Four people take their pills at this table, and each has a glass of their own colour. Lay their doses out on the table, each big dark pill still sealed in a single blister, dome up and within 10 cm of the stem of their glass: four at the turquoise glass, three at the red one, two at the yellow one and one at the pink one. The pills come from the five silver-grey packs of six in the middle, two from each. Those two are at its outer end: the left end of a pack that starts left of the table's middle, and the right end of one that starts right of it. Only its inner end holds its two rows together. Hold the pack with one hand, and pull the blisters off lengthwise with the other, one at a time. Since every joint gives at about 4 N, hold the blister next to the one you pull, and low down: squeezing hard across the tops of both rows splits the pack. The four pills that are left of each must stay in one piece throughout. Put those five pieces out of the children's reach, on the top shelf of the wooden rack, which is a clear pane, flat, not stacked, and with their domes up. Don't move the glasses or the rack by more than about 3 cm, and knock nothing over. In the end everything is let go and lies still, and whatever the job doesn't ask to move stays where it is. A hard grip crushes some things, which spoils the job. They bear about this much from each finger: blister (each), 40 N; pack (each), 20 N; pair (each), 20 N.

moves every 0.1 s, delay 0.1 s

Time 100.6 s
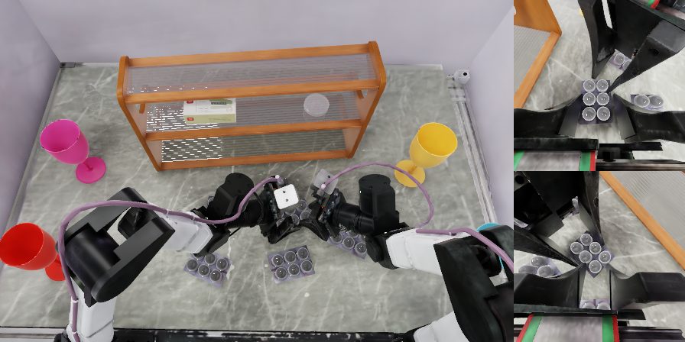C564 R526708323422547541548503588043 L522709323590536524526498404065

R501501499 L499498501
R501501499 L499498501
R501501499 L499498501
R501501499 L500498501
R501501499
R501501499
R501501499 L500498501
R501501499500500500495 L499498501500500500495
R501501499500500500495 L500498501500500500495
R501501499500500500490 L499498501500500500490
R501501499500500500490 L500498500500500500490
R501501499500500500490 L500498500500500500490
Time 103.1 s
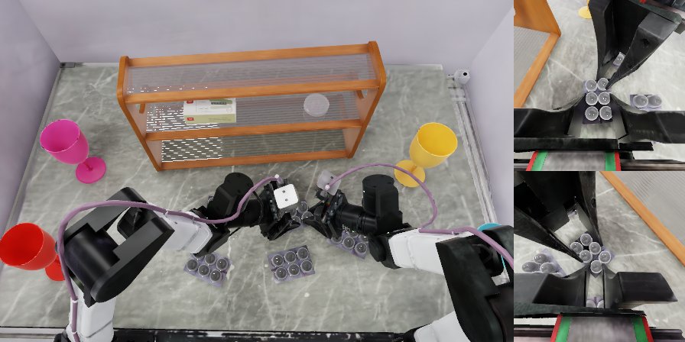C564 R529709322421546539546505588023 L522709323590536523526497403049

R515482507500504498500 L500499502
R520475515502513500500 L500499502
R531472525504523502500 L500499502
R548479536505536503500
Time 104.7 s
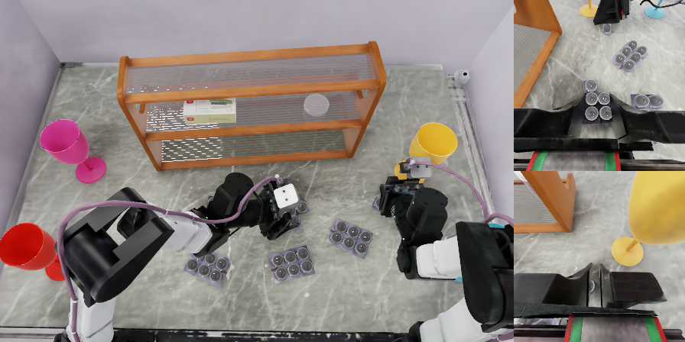C564 R576708342496537593600501504015 L522709323590536524527497404049

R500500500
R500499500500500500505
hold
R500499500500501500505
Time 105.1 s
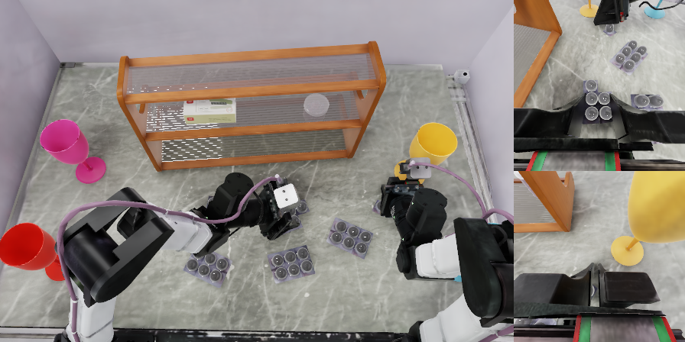C564 R577708342496537593600501504008 L522709323590536524527497404049

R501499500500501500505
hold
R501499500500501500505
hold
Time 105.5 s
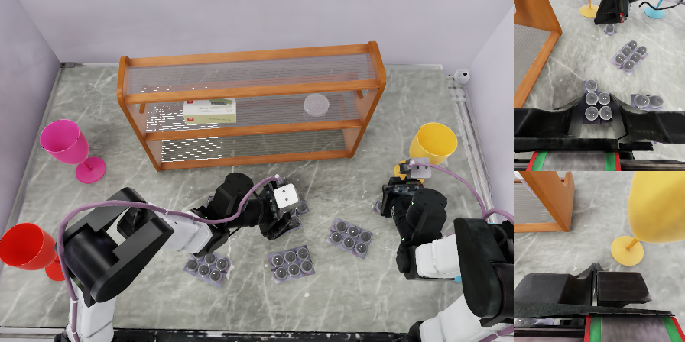C564 R577708342496538593600501504003 L522709323590536524527497404049

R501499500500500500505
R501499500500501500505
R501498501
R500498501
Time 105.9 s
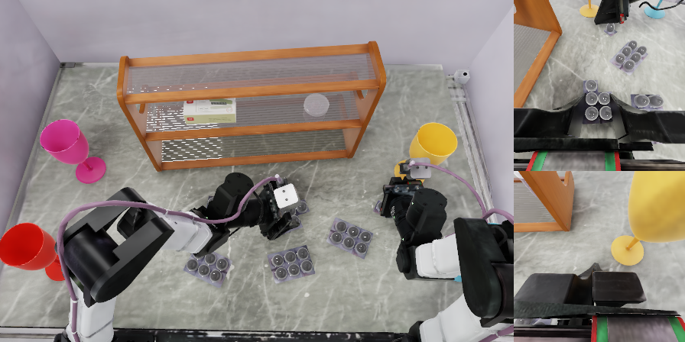C564 R577708342496538592600501503000 L522709323590536524527497404049

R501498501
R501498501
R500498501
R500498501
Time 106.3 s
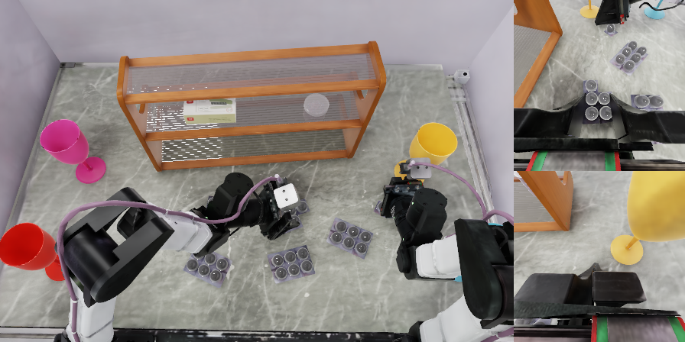C564 R577708341497538592600501503000 L522708324590536524527498404049

R500498501
R501496499501501501540
R502493498500502501540
R503485494500505501530
R504480489499507501500
R503483487498516502500
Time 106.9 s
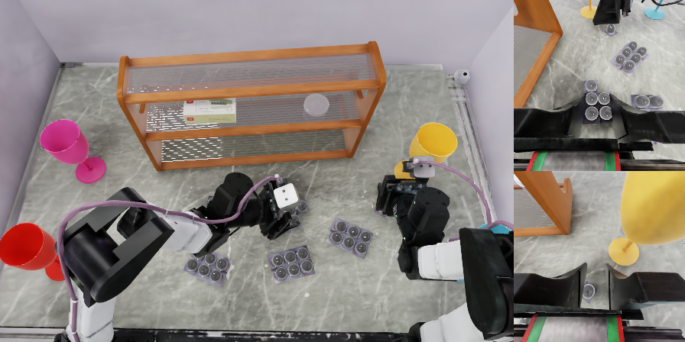C564 R578702342501535594600501499040 L522708324590536524527498404049

R501493486495523504500
R497506476492528506500
R499511468492531507500
R500506459494531506500
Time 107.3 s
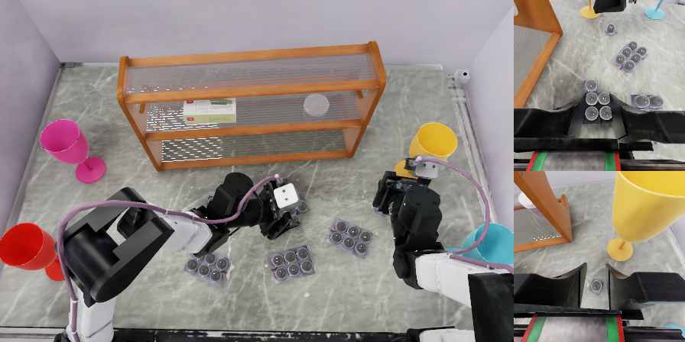C564 R575698337516537592598505481040 L522708324590536524527498404049

R500504452496531504500
R504512461496526503500
R509520475497522502500
R515527486494515499500
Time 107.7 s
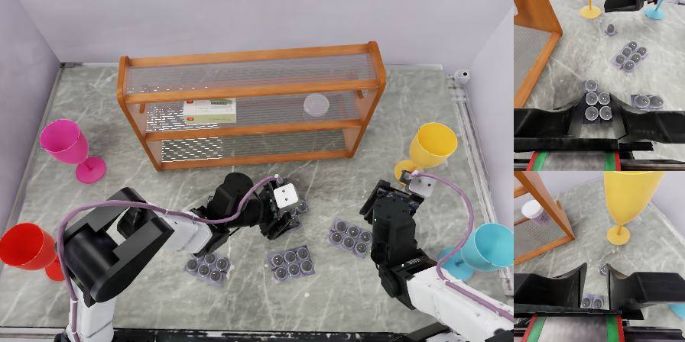C564 R571695329532536587591513461040 L522708323590536524527498404049

R513528491493509497500
R508519494495504497500
R506513495496503498500
R505508497498502498500
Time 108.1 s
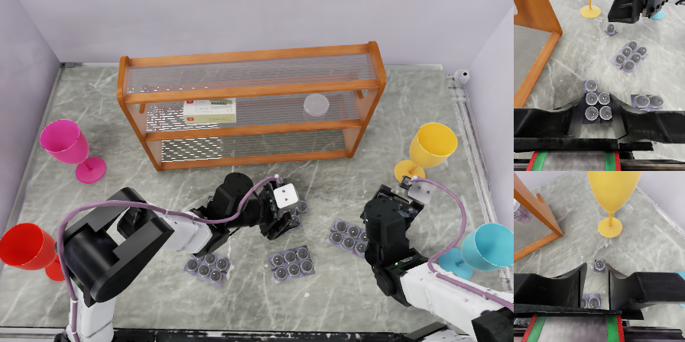C564 R573700328538540583589510455040 L522708323590536524527498404049

R504507497
R504507497
R504507497
R504506497
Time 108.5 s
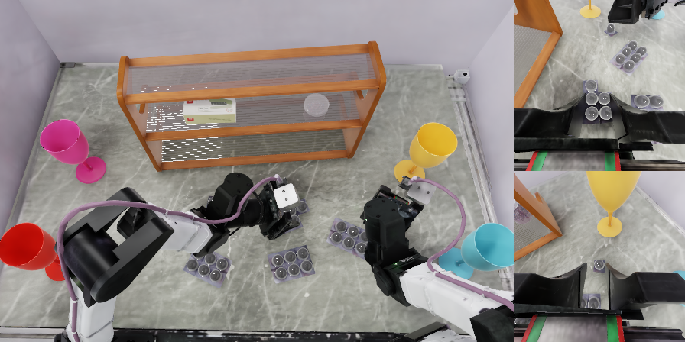C564 R573701327539540583589509454040 L522708323590536524527498404049

R503504498
R502501499
hold
hold
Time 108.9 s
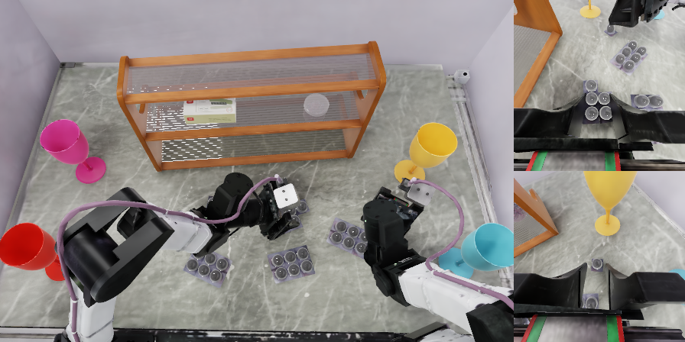C564 R574702327540540582588508453040 L522708323590536524527498404049

R501506504498501500500
R501510508497501499500
R501512510496502499500
R500505513
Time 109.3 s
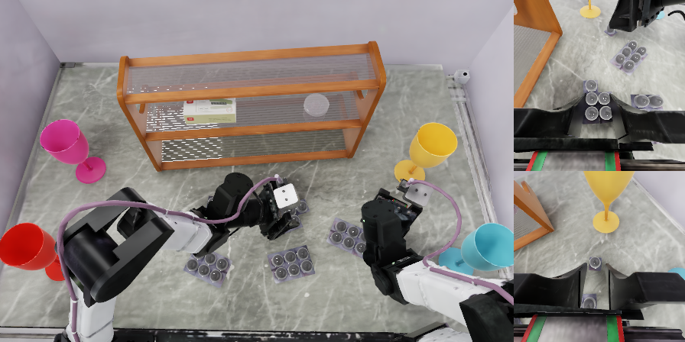C564 R575707326542544579588503452040 L522708323590536524527498404049

R498498515501501501500
R497497513501500501500
R497500511499500500500
R497502509
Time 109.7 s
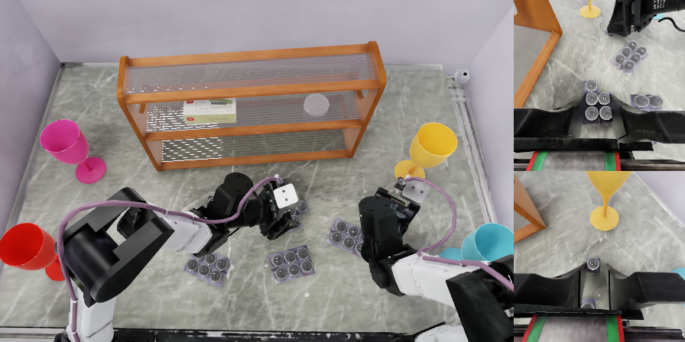C564 R575708328543546578587501451040 L522708323590536524527498404049

R497503509498500500500
R497501508
R497498508
R498497506
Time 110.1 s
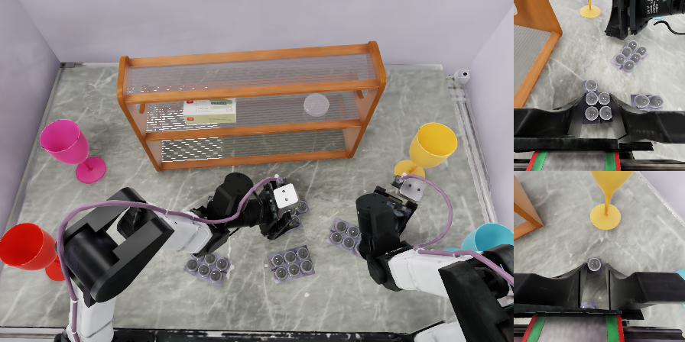C564 R575710329543546577587500451040 L522708323590536524527498404049

R498497505
R498497505
R498497505
R498498504
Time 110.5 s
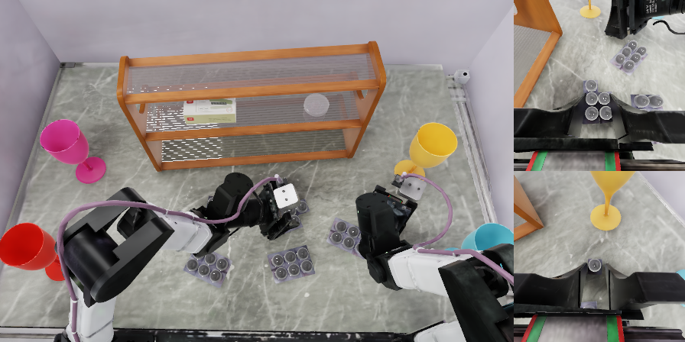C564 R575709329544546577587500451040 L522708323590536524527498404049

R498500502
hold
hold
hold
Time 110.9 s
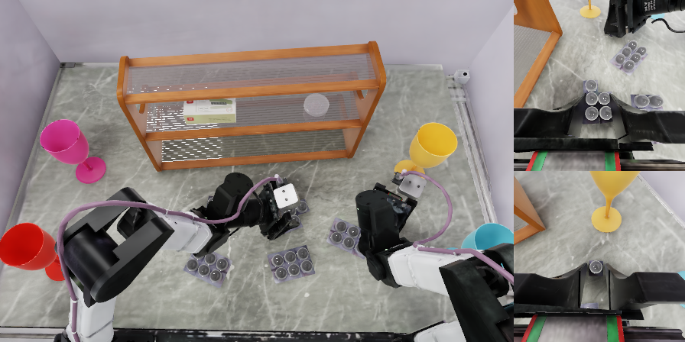C564 R575709330544547577587500450040 L522708323590536524527498404049

hold
hold
hold
hold
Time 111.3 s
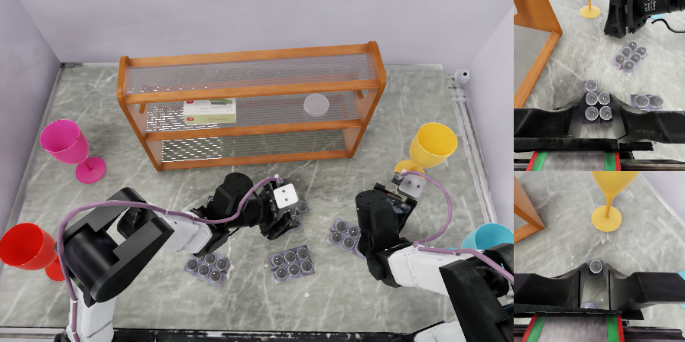C564 R575709330543547577587500451040 L522708323590536524527498404049

hold
hold
R500499500500500500495
R500499500500500500495
R500499500500500500490
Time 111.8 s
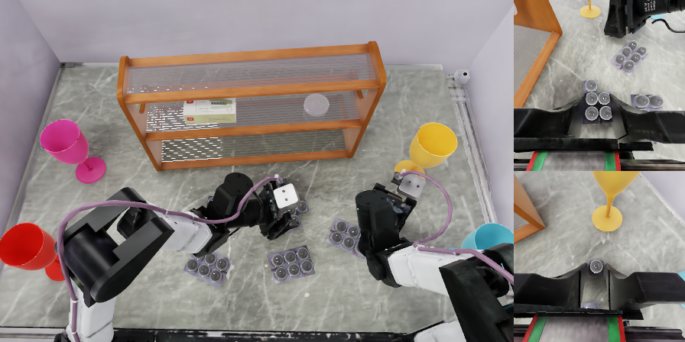C564 R575709330543547577587500451036 L522708323590536524527498404049

R500500500500500500490
R500500500500500500490
R500500500500500500490
R500500500500500500490
